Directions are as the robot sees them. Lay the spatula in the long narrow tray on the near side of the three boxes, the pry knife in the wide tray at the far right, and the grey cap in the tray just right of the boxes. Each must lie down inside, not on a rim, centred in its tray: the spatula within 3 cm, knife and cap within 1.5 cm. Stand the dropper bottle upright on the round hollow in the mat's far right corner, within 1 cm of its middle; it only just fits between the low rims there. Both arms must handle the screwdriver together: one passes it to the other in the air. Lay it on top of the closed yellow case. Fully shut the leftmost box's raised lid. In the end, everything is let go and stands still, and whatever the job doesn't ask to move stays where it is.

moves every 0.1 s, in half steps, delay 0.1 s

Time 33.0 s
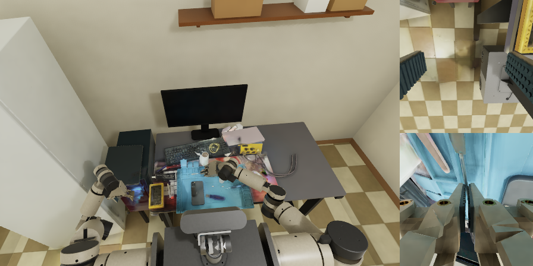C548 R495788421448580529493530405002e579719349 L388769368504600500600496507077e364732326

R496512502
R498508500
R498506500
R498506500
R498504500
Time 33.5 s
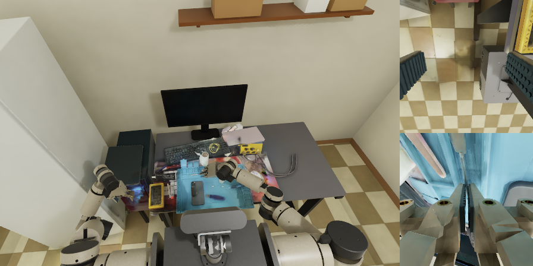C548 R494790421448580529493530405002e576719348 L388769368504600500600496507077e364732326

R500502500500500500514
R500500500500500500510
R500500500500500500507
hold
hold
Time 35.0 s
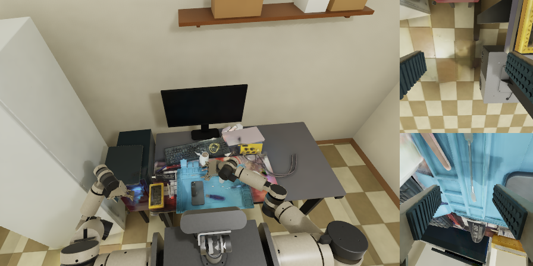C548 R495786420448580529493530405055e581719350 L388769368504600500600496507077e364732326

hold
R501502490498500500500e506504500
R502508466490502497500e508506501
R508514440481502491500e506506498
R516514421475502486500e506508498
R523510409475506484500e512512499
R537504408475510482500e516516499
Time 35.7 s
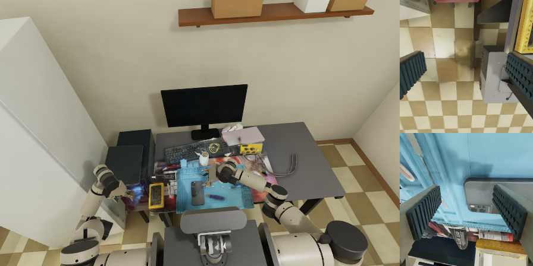C548 R498788405456588517493515401055e582720350 L388769368504600500600496507077e364732326

R548498413477510478500e514516497
R553490428483512479500e510514497
R554486440487514481500e512512497
R551486456491514483500e510510499
R540486471495510488500e506506498
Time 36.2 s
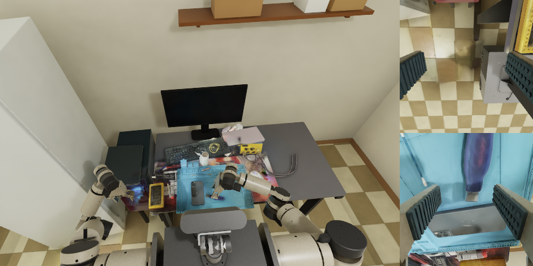C548 R513786385475597505482500402055e586724350 L388769368504600500600496507077e364732326

R523492486499506492500e502504498
R506498494e500502500
R500500498
hold
hold
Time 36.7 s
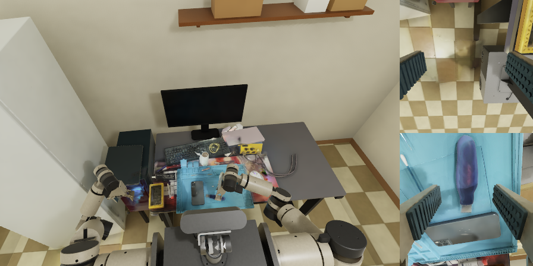C548 R517785382481598504478500402055e587725349 L388769368504600500600496507077e364732326

hold
R498512500
R498522500
R498524500
R498522500500502500500
R500518500
R500516500
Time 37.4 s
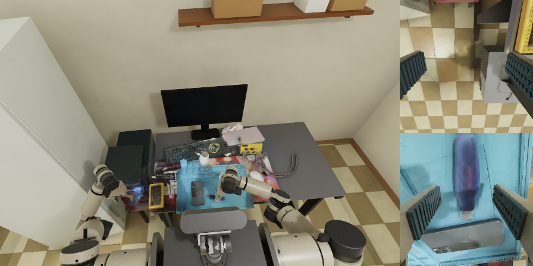C548 R516790382481598505478500403055e586727348 L388769368504600500600496507077e364732326

R498516500e493514487
R498510498e491512489
R498506496
R500508500
R500508500
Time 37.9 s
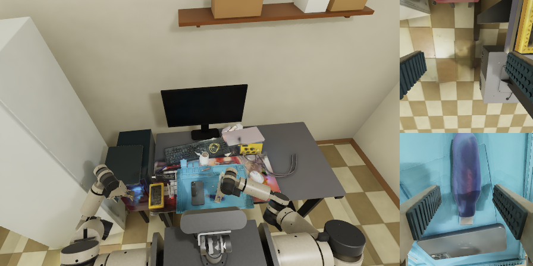C548 R516793382481598505477500403055e585729346 L388769368504600500600496507077e364732326

R500506500
R500504500500500500460
R500502500500500500460
R500500500500500500460
R500500500500500500471
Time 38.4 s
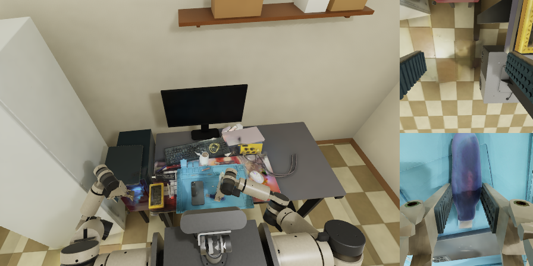C548 R516794382481598505477500403030e585729346 L388769368504600500600496507077e364732326

R500500500500500500471
R500500500500500500471
R500488500
R500476500
R498474500
R498478500
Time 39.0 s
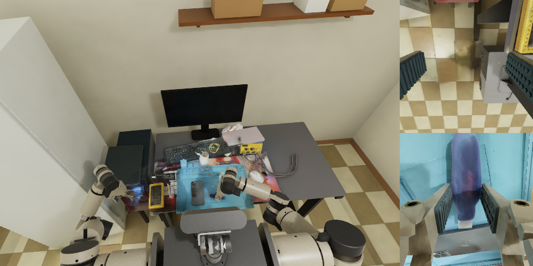C548 R516790382481598505477500403030e585728347 L388769368504600500600496507077e364732326

R500488502
hold
hold
hold
R515494509502498502490e514504503
R560478532506490502490e552514508
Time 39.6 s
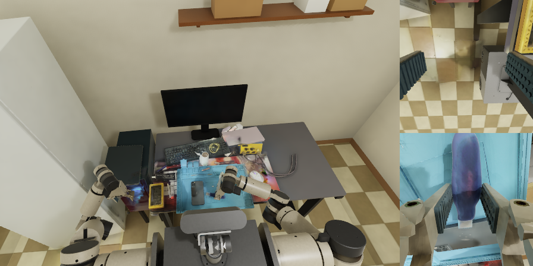C548 R517789382480598505478501403030e587727347 L388769368504600500600496507077e364732326

R610458556514486503490e589520510
R639446568520486505490e610524506
R638448560522488502490e600520497
R597464539516496499490e569512495
R537486515e526504498
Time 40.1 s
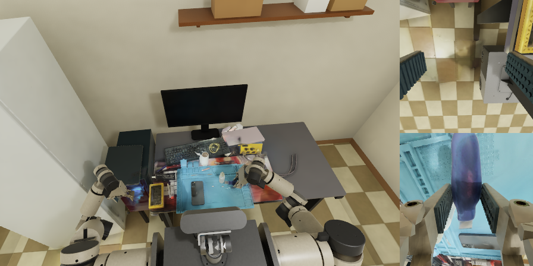C548 R549776397477596518489516402030e608732349 L388769368504600500600496507077e364732326

R506498502
hold
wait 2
R499494518504498500490e496496504
R496478560512492499490e485480515
R495462598518486495490e470462526
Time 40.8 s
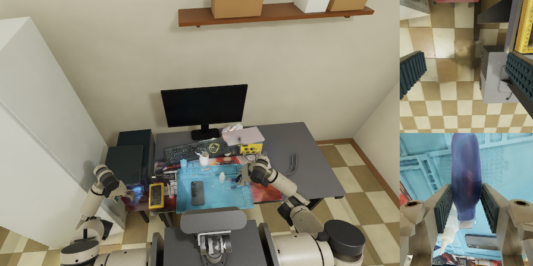C548 R549774404477595522493521403030e609730350 L388769368504600500600496507077e364732326

R500454612521484493490e464456527
R503456596519484493490e468458524
R502470560512490495490e481472515
R500488522504496498490e492488505
R500496502
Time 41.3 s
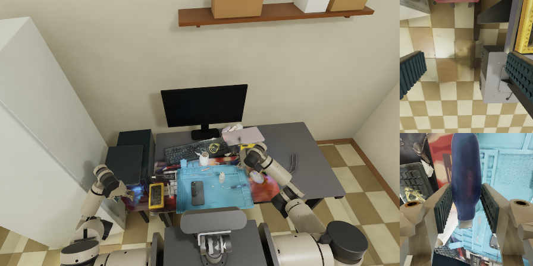C548 R550765424478592532505534406030e603722355 L388769368504600500600496507077e364732326

hold
hold
hold
R490510503e492500499
R465534512e474498498
R443560516498498500490e454494495
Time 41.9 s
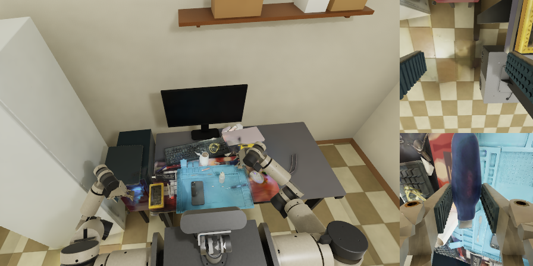C548 R547767425478592532505534406030e600722354 L388769368504600500600496507077e364732326

R438574520e442492494
R446572522e443492490
R461558517502502498490e451492490
R479534511e471496492
R494514504e488498497
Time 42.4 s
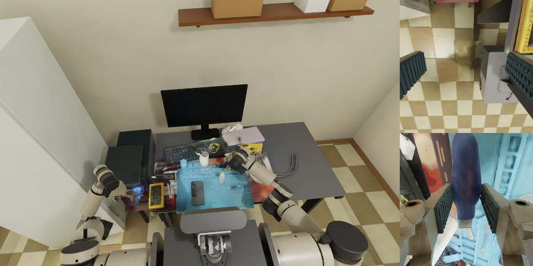C548 R534785431479592533504534406030e588720352 L388769368504600500600496507077e364732326

hold
hold
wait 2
R500512502
R500522502
R498526502
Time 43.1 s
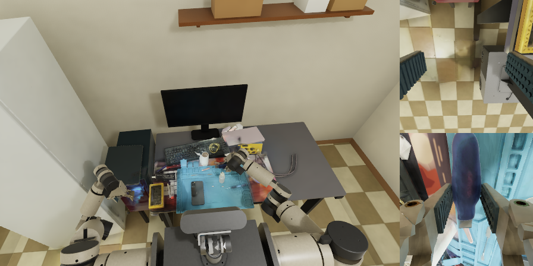C548 R533787431478592533504534406030e586720352 L388769368504600500600496507077e364732326

R498524502
R500514500
R500508500
R498506500
R498506500
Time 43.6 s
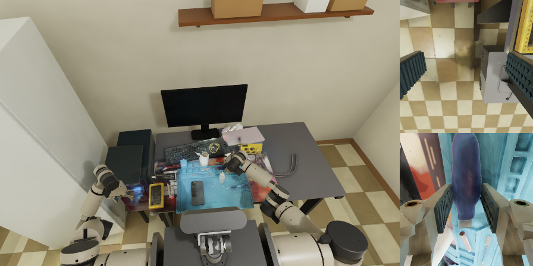C548 R533791431479592533504534406030e584720351 L388769368504600500600496507077e364732326

R500504500500500500514
R500500498500500500509
R500500498500500500507
hold
hold
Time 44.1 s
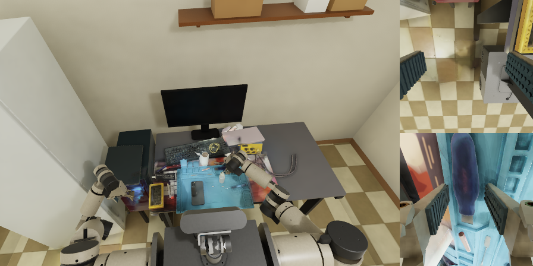C548 R533791431478592533504534406039e584721351 L388769368504600500600496507077e364732326

hold
R500490498
R502478498
R502474500500500500529
R500474500500500500529
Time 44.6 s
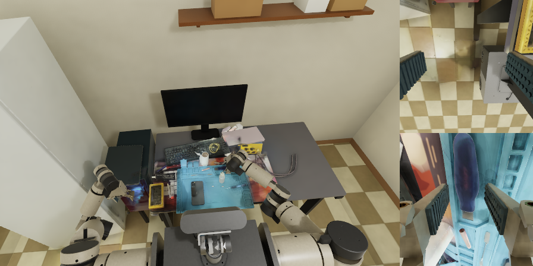C548 R533788431479592532505534406048e585720352 L388769368504600500600496507077e364732326

R500472500500500500519
R502472500
R500476500
R500476500
R500474500
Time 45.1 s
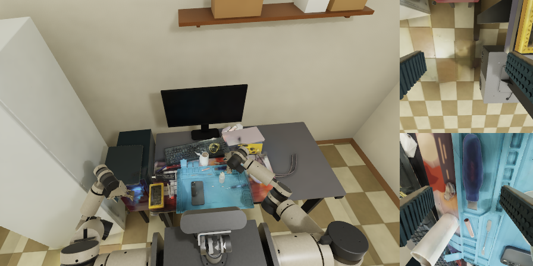C548 R533781431479592532505534406067e587718353 L388769368504600500600496507077e364732326

R500474502
R500472502
R500476500
R500488500
hold
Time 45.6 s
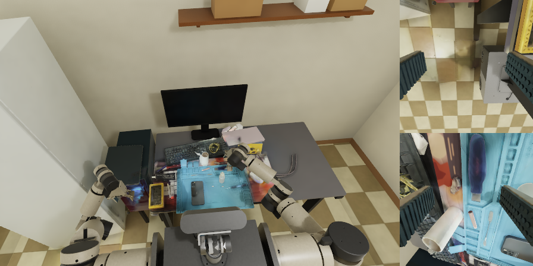C548 R533775431479592532505534406067e587716354 L388769368504600500600496507077e364732326

hold
hold
R500502496502496498500e502504498
R499504486505482488500e498508496
R496510474508464474500e489510491
R493510463513452465500e485516487
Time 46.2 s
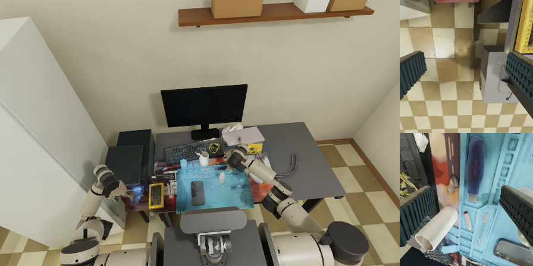C548 R533776428483593533522536410067e586717353 L388769368504600500600496507077e364732326

R489508453515442459500e485522483
R488506449515434455500e485524481
R486502447515432453500e483524479
R484498447515432455500e481524479
R482492449513436457500e483524479
